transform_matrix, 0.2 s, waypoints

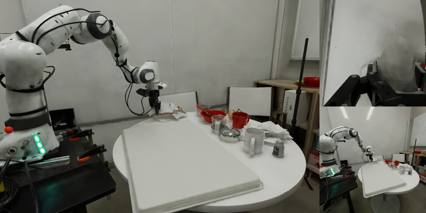R 666 251 61, 3 2 -100, 7 100 2, 53. Camera 63 -800 459, 50 82 -28, 84 -53 -5
matrix: -0.997 0.075 0.028 0.666 0.075 0.997 0.015 0.251 -0.027 0.017 -0.999 0.061; gripper: 0.053

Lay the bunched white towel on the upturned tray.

matrix: -0.998 0.060 -0.001 0.647 0.060 0.998 0.004 0.228 0.001 0.004 -1.000 0.132; gripper: 0.014
